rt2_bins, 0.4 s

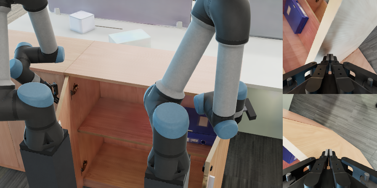R 323 -446 367, 31 -1 -95, -86 -43 -28, 1. L 329 382 365, 45 -37 -82, -63 51 -58, 1. Camera -902 -421 1336, 80 24 -55, 29 -96 0

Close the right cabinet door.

0 130 146 128 129 128 141 254 133 111 128 128 128 131 255
